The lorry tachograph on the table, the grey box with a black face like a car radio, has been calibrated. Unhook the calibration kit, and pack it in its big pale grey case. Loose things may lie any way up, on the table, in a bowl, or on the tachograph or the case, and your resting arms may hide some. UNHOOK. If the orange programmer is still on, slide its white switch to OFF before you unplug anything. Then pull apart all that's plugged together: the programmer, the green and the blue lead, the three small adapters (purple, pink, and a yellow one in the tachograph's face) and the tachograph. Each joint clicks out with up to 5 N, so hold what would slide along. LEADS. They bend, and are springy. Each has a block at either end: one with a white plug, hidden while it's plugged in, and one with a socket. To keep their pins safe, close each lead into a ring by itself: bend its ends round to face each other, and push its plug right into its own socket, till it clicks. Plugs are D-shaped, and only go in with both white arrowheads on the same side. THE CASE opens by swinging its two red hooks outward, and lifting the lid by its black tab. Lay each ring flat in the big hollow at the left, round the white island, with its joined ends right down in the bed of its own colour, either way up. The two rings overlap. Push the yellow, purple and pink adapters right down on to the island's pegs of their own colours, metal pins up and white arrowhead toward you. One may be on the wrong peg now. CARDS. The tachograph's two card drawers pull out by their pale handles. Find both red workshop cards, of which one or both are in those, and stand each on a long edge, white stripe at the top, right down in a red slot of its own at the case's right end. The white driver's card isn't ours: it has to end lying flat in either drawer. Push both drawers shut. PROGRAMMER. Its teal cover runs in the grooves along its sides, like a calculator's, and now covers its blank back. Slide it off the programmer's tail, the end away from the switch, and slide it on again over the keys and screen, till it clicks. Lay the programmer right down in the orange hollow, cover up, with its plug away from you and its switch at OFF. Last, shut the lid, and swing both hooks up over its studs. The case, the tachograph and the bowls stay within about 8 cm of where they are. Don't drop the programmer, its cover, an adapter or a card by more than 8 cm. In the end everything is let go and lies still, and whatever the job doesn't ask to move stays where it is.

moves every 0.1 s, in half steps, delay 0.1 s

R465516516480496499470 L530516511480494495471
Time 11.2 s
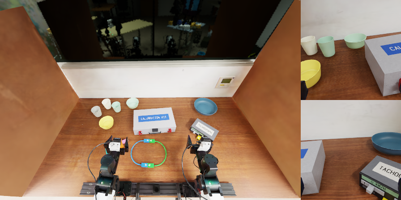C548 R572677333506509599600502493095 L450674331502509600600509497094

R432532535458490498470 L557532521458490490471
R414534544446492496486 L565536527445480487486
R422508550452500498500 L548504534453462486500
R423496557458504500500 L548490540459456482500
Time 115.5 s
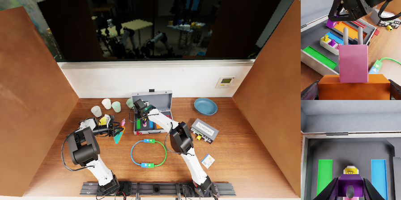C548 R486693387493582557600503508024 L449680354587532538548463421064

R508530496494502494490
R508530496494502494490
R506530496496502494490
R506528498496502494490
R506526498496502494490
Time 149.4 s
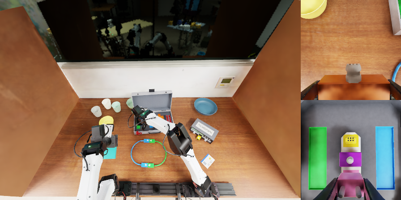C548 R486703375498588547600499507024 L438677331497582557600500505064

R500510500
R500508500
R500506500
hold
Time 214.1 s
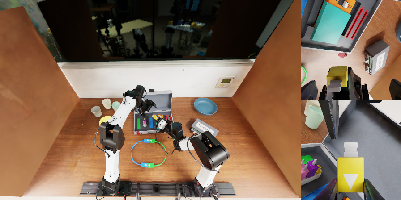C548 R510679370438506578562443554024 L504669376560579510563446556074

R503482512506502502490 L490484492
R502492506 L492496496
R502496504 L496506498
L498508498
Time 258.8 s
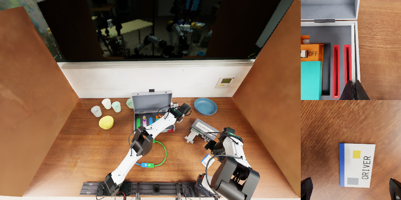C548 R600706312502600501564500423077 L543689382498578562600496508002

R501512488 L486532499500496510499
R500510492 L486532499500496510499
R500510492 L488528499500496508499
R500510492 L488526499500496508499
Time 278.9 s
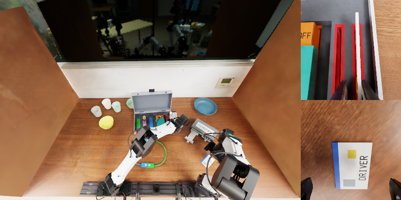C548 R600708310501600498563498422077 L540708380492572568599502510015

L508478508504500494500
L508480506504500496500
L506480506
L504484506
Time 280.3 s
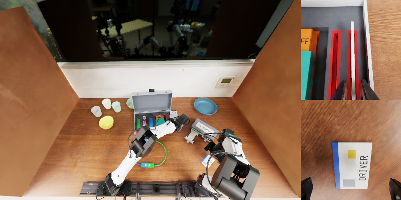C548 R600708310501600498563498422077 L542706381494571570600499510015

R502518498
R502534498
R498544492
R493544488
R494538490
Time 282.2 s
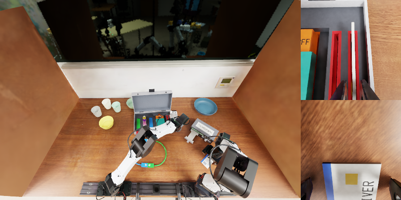C548 R600720310502600499563498422077 L541706381493571570600499510015

R498502496
hold
hold
R500500500500500498473
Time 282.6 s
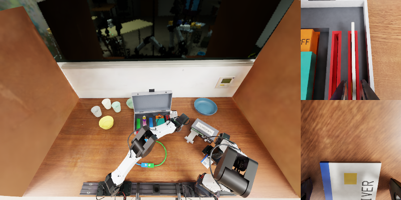C548 R600721310501600499563498422077 L541706381493571570600499510015

R500500500500500498473
R500500498500500498487
hold
hold
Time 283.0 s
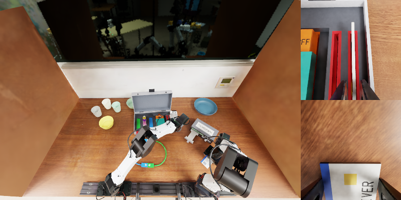C548 R600721310501600499563498422054 L541706381493571570600499510015

hold
hold
hold
hold
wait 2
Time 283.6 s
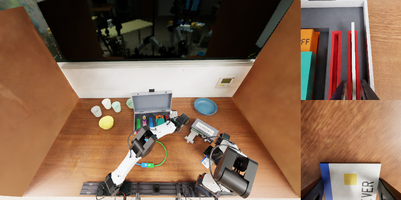C548 R600721310502600499563498422054 L541706381493571570600499510015

R500474500 L500490500
R498446500 L498480500
R493430530502498498500 L500472500
R497424576512496495500 L502468502
R496438582514496495500 L502472502
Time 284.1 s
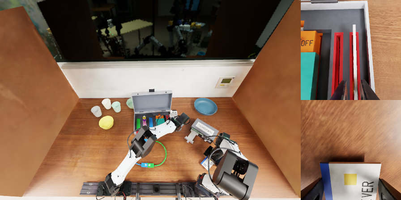C548 R598715308501600494565495424054 L541703380493572569600500510015

R486454581510500498500 L502476502
R476464585506500500500 L500480500
R470466595506498502500 L498480500498498500500
R468466597506498502500 L496476500
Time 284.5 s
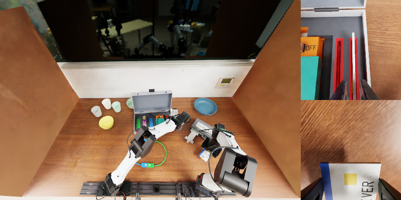C548 R595710320503600497569496428054 L541700380493572569600501510015

R468466597506500502500 L496472500
R466468595506500502500 L494476500
R466468595506500502500 L486476497
R464466596506498502500 L480476497
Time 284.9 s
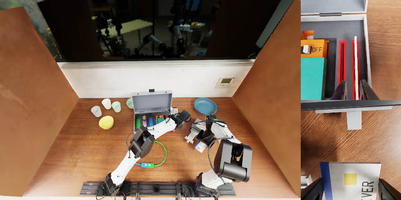C548 R590706333503600498572496431054 L541695380492572569600501510015

R466468595506498502500 L474480495
R475474569506500502500 L472500493
R477486559506500502500 L468514493494498504500
R477494555 L466522490494500506500
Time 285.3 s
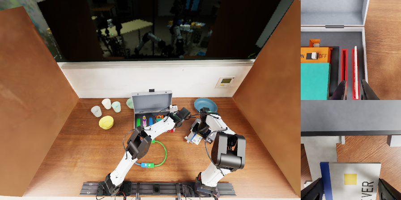C548 R585703344503600499574497433054 L539687380495570571599497510015

R475498561504498502500 L466520490494500506500
R479498555 L470516493494500504500
R486502541 L474514493494500504500
R491504530 L474518493494502506500
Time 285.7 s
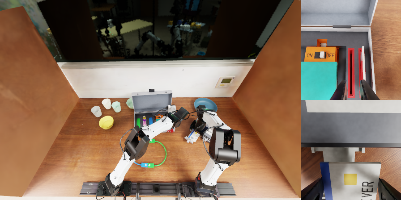C548 R583705349503600499576497435054 L536686379494570571599497511015

R493508524 L476522491494502506500
R493512522 L476524491494502506500
R491516518 L478522493494502506500
R491518512 L478522493494502506500
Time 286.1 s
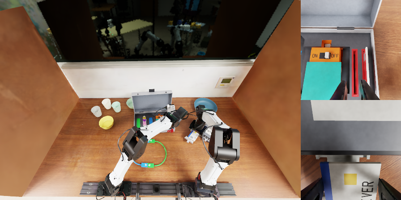C548 R583706351504600500576497435054 L534684378494570571599497511015

R490520508 L478522493494502506500
R492516508 L482526493492502506500
R492510508 L484528495492502506500
R492506508 L486532495492502506500
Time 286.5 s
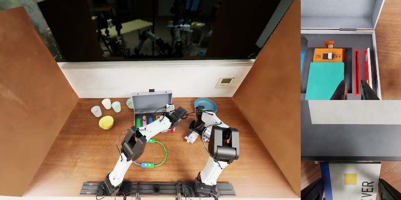C548 R583708351504600500576497435054 L533683378494569572599497511015

R492506508 L486532495492502506500
R492506508 L488532495492502506500
R492506510 L488532495492502506500
R492504508 L490528496494502504500
R494500508 L492522496
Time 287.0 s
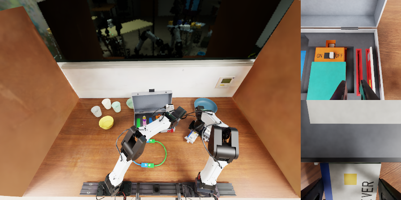C548 R582709351503600499575497434054 L532684378493571570599498511015

R496496510 L498512496
R498494508
R498494508
R498494508
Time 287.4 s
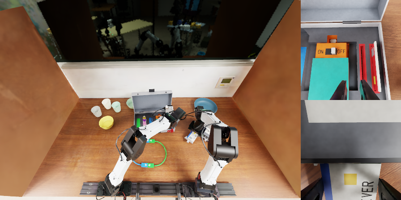C548 R582710351503600499575497434054 L531687377493572569599500510015

R498494508
R500496506
R500498504
hold
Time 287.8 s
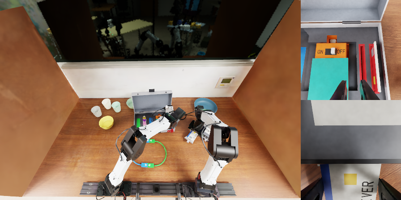C548 R582709352503600500575497434054 L531687377493572569599500510015

hold
hold
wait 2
R500504500
R500508502
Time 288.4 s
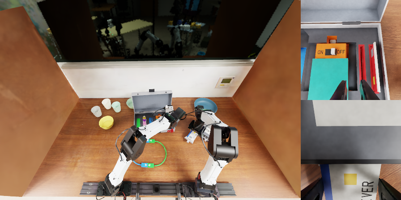C548 R582709353503600500575498434054 L531687377493572569599499510015

R498512502
R498516500
R498512496
R498508494
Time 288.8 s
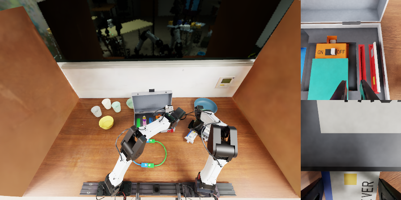C548 R582710354503600501575499434054 L531687377493572569599499510015

R498506492
R498506492
R498506492
R498506492
R500506492
R500506492
R500506492
R500506492
R500504492
R500504494
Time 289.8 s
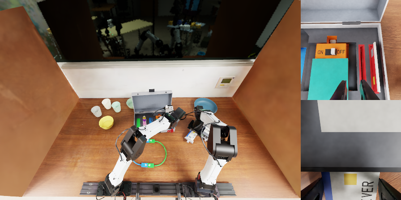C548 R581711354502600501575499434054 L531687377493572569599499510015

hold
hold
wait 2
R500502498
R500504498
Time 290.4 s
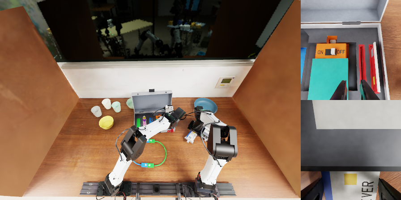C548 R581711353502600500575498434054 L531687377493572569599499510015

R500506498
R500506500
R500508500
R500510500
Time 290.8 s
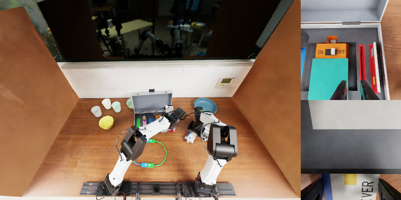C548 R581712353502600500575498434054 L531687377493572569599499510015

R500508498
R500504498
hold
hold
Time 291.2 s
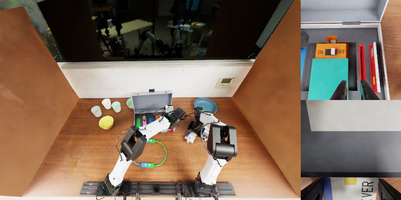C548 R581713353502600500575498434054 L531687377493572569599499510015

R500502498498500500515
R500502498498500500515
R500502500498500500508
hold
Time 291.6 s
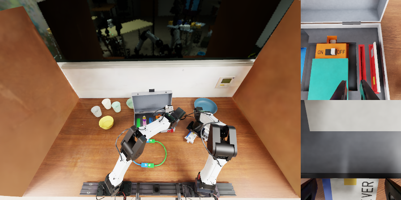C548 R581713353502600500575498434068 L531687377493572569599499510015

hold
hold
R500468500 L474500493
R498440500502500498500 L449502486
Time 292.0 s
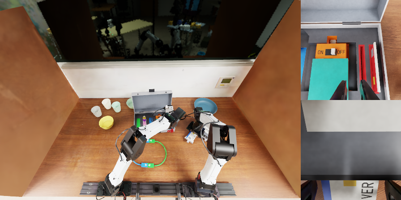C548 R581714352502600499575497434068 L531687377493572570599499510015

R482428489514500491500 L435498483
R467424484529500485500 L435490487
R461428466531500481500 L444492489
R460442456529502479500 L451498486
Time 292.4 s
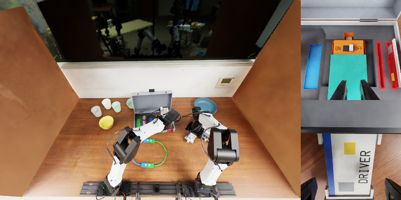C548 R576706348506600501576497435068 L521687374492571570599499512015

R462454450527504477500 L453504486
R460458446529506475500 L453504486
R479466467525508481500 L468502493
R485474471525510483500 L466502490
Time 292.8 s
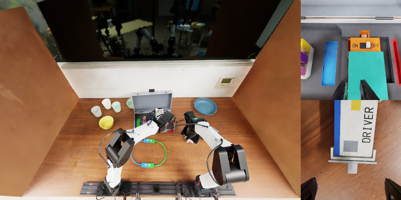C548 R567700339515598514578496438068 L513686372492571570599499512015

R485484471523510481500 L464504488
R480486465523508481500 L458506488
R489484479523510485500 L468502493
R506492496518510491500 L474504493
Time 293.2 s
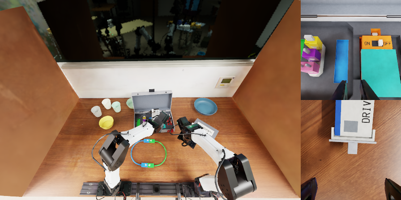C548 R562700333524595521578494438068 L507686370492570570599499512015

R514500507514510495500 L478504493
R516504509510506496500 L478506493
R514504507508504496500 L482504495
R514506507506502498500 L484504495
